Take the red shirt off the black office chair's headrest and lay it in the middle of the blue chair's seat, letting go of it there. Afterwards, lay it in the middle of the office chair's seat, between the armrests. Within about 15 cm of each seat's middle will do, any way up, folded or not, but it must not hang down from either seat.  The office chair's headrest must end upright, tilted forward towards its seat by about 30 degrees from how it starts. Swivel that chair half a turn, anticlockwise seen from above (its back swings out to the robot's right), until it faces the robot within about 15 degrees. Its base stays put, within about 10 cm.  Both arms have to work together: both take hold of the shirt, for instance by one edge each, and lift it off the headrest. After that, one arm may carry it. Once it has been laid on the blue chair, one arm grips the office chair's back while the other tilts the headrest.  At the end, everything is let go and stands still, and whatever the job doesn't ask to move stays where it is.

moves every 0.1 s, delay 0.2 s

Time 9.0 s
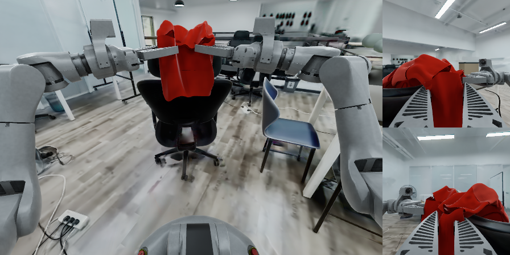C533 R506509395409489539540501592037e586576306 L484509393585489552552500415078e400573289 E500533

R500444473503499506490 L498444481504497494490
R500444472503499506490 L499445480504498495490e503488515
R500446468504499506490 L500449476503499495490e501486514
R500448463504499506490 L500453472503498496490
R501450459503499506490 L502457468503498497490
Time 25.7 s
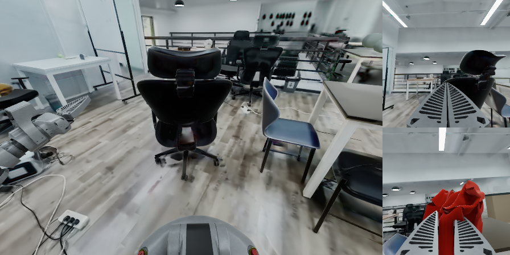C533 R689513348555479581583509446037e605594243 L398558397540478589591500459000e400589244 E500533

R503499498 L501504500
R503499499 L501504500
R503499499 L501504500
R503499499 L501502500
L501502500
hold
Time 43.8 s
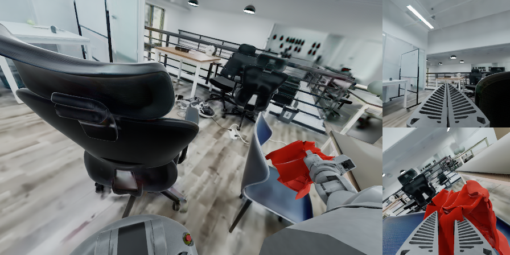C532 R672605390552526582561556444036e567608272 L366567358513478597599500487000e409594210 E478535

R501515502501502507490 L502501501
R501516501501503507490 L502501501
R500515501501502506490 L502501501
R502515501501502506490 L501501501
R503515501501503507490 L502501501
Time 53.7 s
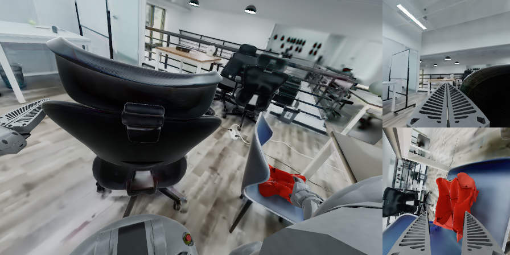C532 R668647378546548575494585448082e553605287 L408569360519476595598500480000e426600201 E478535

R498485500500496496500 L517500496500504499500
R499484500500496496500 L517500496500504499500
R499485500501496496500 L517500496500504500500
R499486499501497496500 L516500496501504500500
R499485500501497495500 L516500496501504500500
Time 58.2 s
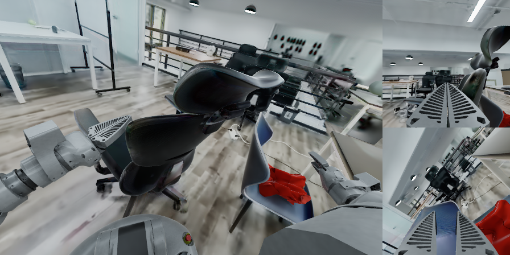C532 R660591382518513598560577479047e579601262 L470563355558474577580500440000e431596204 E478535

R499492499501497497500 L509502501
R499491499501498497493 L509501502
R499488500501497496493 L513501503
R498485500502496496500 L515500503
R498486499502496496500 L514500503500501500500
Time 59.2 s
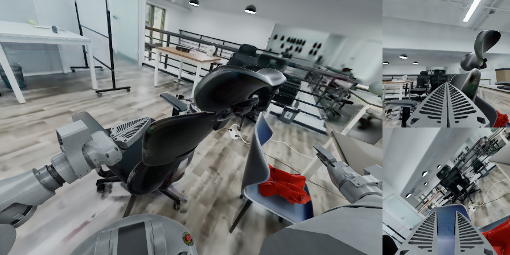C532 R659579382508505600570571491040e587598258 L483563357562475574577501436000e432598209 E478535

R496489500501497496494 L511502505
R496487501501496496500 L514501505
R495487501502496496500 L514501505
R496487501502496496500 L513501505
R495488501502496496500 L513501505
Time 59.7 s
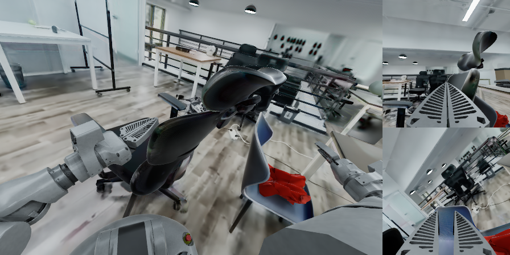C532 R657575382504502600575566496034e591596256 L489563359562475574577500436000e434599211 E478535

R495488501501497496500 L514501505
R496492500501498498500 L509502504
R494492501501497498495 L508502504
R493490501501497497495 L510502506
R492489502502497496500 L512501507
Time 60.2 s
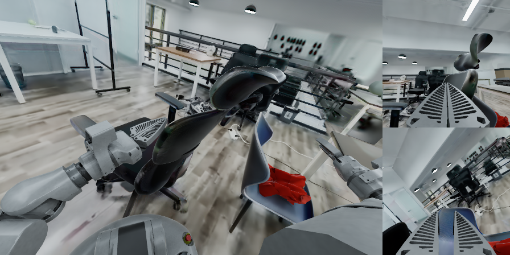C532 R656570383499500600578563501032e594595255 L495563361562475574577500436000e436600213 E478535

R491488502502496496500 L513502507499500500500
R491488502502496496500 L513502507
R492489502501496496500 L513502507
R491490502501496496500 L513502507
R494493501501498498500 L508502505
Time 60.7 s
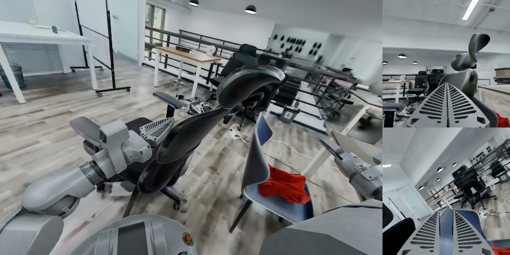C532 R652565384494497600581558507030e596594255 L502563364562475575577500436000e438601216 E478535

R494493501501498498495 L507502506499500501500
R491490502502497497495 L510502508
R490488502502496496500 L513502508
R490489502502496496500 L513502508
R491490502501496496500 L513502508
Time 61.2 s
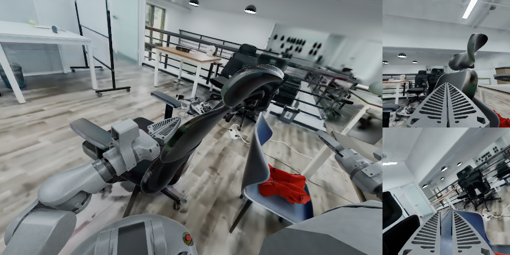C532 R649561384489495599584554512025e598592254 L507563367562476575577500436000e440601220 E478535

R491490502501496496500 L513502508
R491489502502497496500 L513502508499500500500
R493493502501498498500 L508502506
R492493501501497498495 L507502506
R491491502501496497495 L509503509499499501500
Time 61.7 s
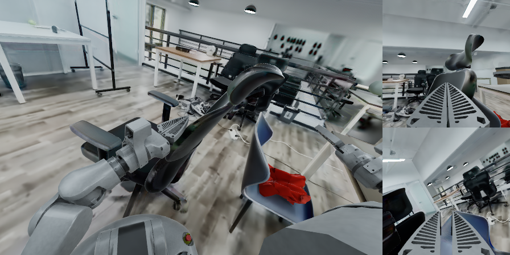C532 R646557385485494599586549516025e601591254 L513563370562476575577500436000e443602224 E478535

R491490502501496496500 L512502510
R490489502502496496500 L513502509499499500500
R490490502502496497500 L512502510
R491490502501497497500 L512502510499499500500
R491490502501497496500 L512502510
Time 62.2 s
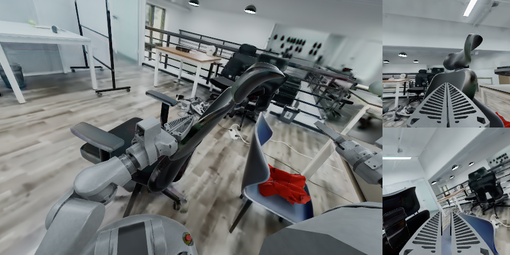C532 R642552386479492597587544523020e603589255 L518563374561477576578500438000e446602228 E478535

R493493501501497497500 L507502506
R492492501501497497495 L507502507499499501500
R490490502502496497495 L509503509499498501500
R488488502502496496500 L512503510499498501500
R490489502502496496500 L512503510
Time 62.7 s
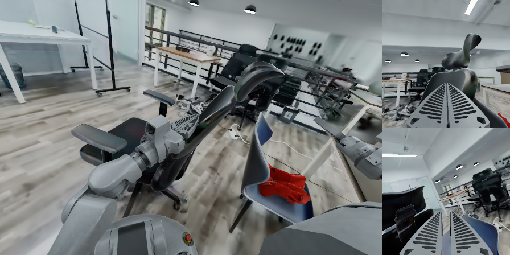C532 R639548387474491596588538528016e605587256 L523563378559478578580500440000e449602232 E478535

R489488502502496496500 L512503510499498501500
R489488503501496496500 L512503510
R491492502501497497500 L509503507
R492492501501497497495 L503504501499499502514
R490490501501496496495 L500505497500499504508
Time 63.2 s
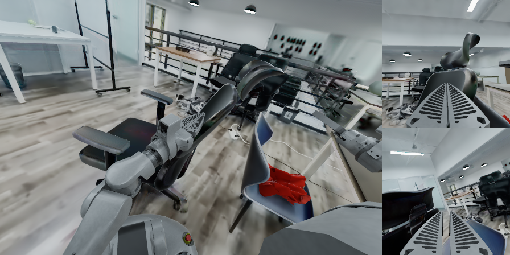C532 R635542388468490594589532533016e608585257 L528563383557479580582501442000e451602235 E478535

R489488502502495495500 L500506494500499505506
R490488502502496495500 L501507493500500505500
R489488502502496496500 L501508493500500504500
R489488502502495496500 L501508493500500504500
R489489502501496496500 L499507490500500506519
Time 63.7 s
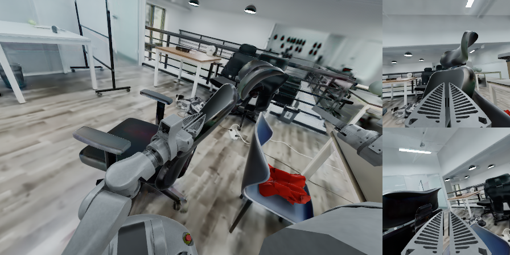C532 R631537389462489592588525539011e611583259 L527564381556482581583508445006e450602233 E478535

R489489502501496496500 L497507487500500507520
R489489502502496496500 L498507485500501507512
R490489502502496496500 L499508484500501507500
R489489502502496496500 L498508484500500507500
R490490502501496496500 L497507485500500506500
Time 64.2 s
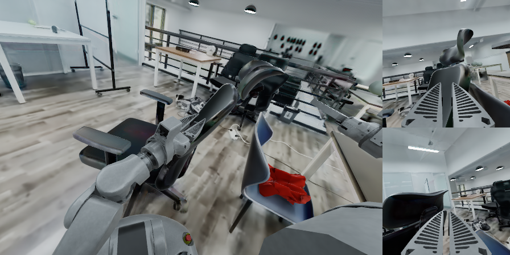C532 R627532390456489589587518546011e615579261 L524565375556486582582518446023e447602229 E478535

R490490502501496496500 L498505486500500506538
R490490501501496496495 L499503486501500507538
R491490501502496497500 L500502486501500507520
R492491501502497497500 L500502487501500507500
R492492501501497497504 L500502489500500506500
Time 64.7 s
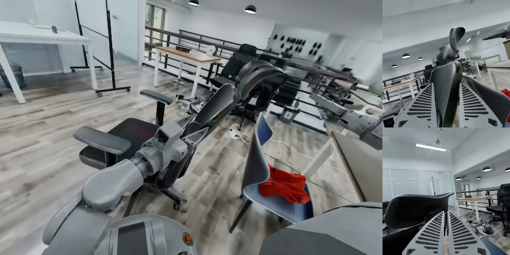C532 R623527391450490586585511551002e617576264 L523566368557491582580528448060e443602224 E478535

R492492501501497497500 L499502490500500505500
R494494501501498498500 L499502492500500504500
R494495500501498498496 L501503492500500504540
R494496500501498498500 L501502492500500504540
R494496500500498498500 L501502493500500504524
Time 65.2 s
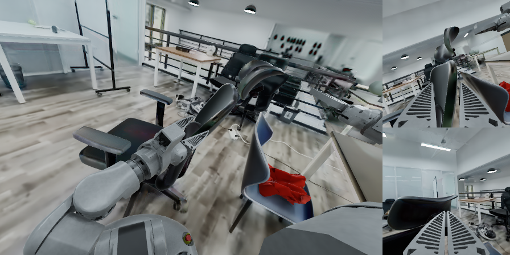C532 R620523392447490584584507554000e619574266 L523565364557495582578536449078e440601222 E478535

R494496500500498498500 L500502494500500503506
R495496500 L500502494500500503500
R496496500501498499500 L501502495
R496496499 L501502495500500503500
R495497500500498499500e505493498 L501502495500500503500
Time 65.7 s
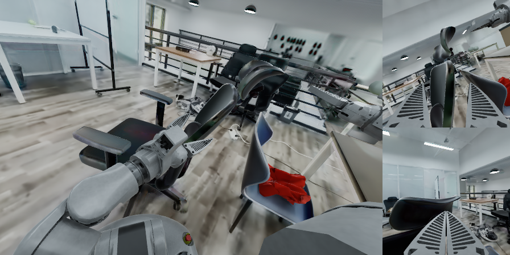C532 R619521392445490583583504555000e620572267 L524565361556497583576540449100e439601221 E478535

R495496500500498498500e505492497 L500502495500500503500
R496497500 L500502495
R496496500501498499500 L501502495500500503500
R496495500 L501503495500500503500
R495496500501498499500 L500502495500500503500
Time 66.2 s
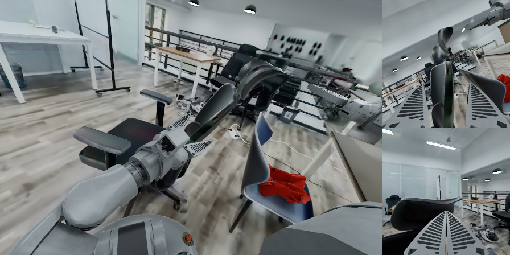C532 R618520392443491582582502557000e621570267 L524564358556499583575544450100e438601220 E478535

R495496499 L500502495
R496497500500498499500e504494497 L500502496499500502500
R496498500e504495497 L500503498
R497500499
R498499499
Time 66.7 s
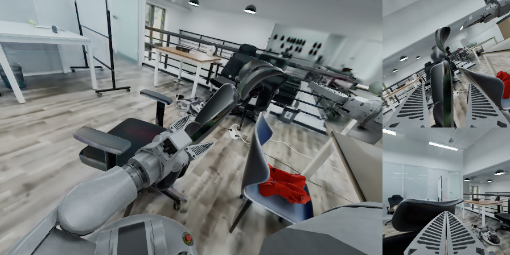C532 R616519393442491581581501559000e622569267 L524564356556500583573547451100e437601219 E478535

R498499499
R498498499
R499499499
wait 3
R496500504 L503500504
R492500509 L506500509
R493501509 L505500508
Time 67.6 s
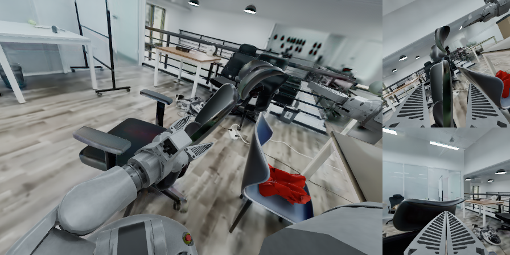C532 R616519393441491580581501559000e623568267 L524564357556501583573547450100e437601221 E478535

R493500509 L505500508
R491500511501501499500 L506500510
R490500512 L506500512
R491501512 L507499512
R493500511 L505500510
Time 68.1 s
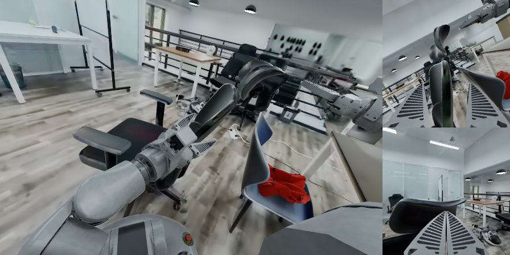C532 R611520398441491581581500559000e622569269 L528564362556501583573547450100e439601226 E478535

R492500511 L505499510
R490500512 L506500511
R490500512 L507499512501500499500
R490499512 L507499512
R492499510 L507499508
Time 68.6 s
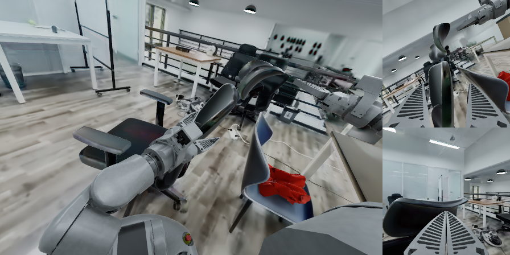C532 R607520403442492581581500559000e621570272 L530564366556501583573547450100e441601231 E478535

R492499508 L507498509
R490500508 L508499511
R489499508 L509499513
R491499506 L508499511
R490499504 L507498510
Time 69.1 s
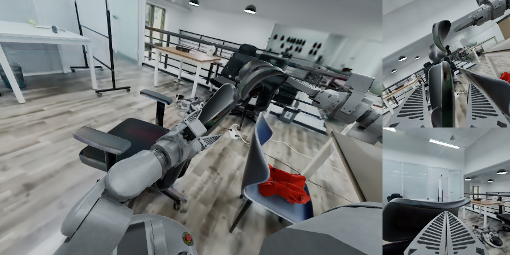C532 R603520407442491581581500559000e621570273 L534565371556500583573547450100e444601236 E478535

R489500504 L508498511
R489501504 L509498513
R492501503 L507498510
R493501503 L507498509
R492502504 L507499510
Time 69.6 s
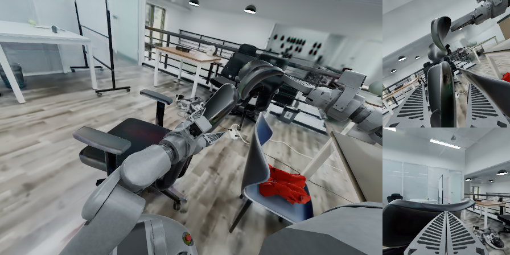C532 R598520408441491581581499559000e620571274 L537564376556500583573547450100e446600242 E478535

R495502503 L505499507501500500460
R497502501 L502498503500500500460
R497502500 L501499500500500500460
R497502500 L501499500500500500460
R497502501 L501499500500500500460
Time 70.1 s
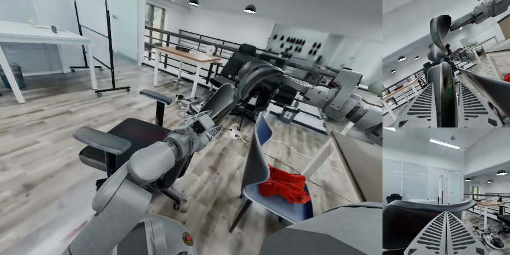C532 R596520409442491581581499558000e620571274 L539564379556500583573547450048e447600245 E478535

R498502501 L500498500501500500465
R498502500 L500498500501500500466
R498502500 L500498500500500500466
R498502500 L500498500500500499466
R495502501
